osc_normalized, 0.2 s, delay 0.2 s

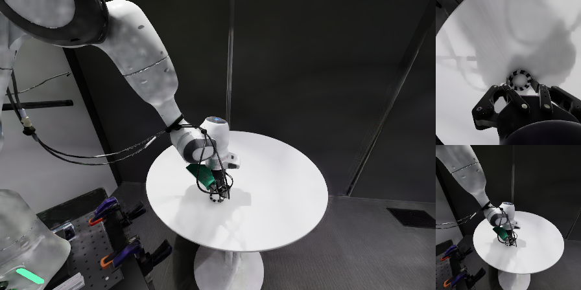R 537 -115 11, 0 0 -100, 8 100 0, 61. Camera 198 -488 544, 59 64 -49, 73 -68 0

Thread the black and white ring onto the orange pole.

[0.018, 0.060, 0.231, 0.000, 0.000, 0.000, 0.52]
